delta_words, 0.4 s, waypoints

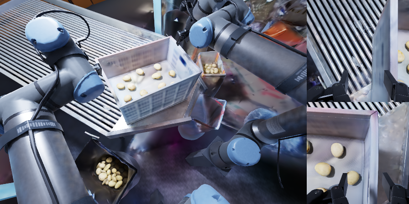R 157 443 597, -21 93 30, 87 4 50, 54. L -291 456 349, -20 93 31, 85 1 53, 54. Camera 800, 0 89 46, 100 0 0

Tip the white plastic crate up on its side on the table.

R left 18 down 22 away 81 tipnear 1 cw 2 tipright 1 open 1 L left 12 down 25 away 136 tipnear 1 cw 2 tipright 1 close 1
